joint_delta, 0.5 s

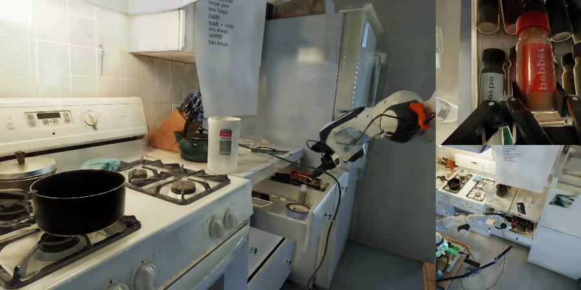R joints -53 73 -1 -50 49 144 94, 574 -673 -88, 61 -11 -78, -5 -99 10, 41. Camera 248 643 317, 54 -82 -20, -83 -56 5

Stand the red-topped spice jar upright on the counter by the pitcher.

R597229426231448460609459
